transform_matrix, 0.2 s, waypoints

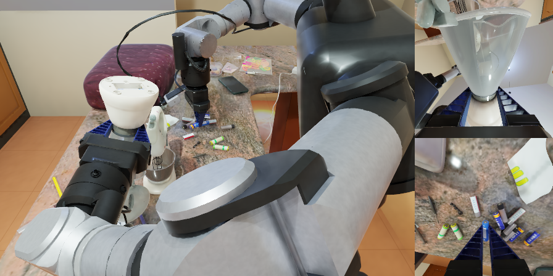R 351 -240 35, 2 1 -100, 56 -83 0, 14. L 408 125 258, 17 -99 0, 97 17 19, 54. Camera 146 585 588, 17 -79 -59, -98 -21 0
right matrix: 0.829 0.559 0.024 0.351 0.559 -0.829 0.015 -0.240 0.028 0.001 -1.000 0.035; gripper: 0.014
left matrix: 0.186 0.968 0.169 0.408 0.033 0.166 -0.986 0.125 -0.982 0.189 -0.001 0.258; gripper: 0.054

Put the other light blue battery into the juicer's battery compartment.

right matrix: 0.820 0.568 0.066 0.351 0.566 -0.823 0.042 -0.229 0.078 0.002 -0.997 0.085; gripper: 0.007
left gripper: 0.013
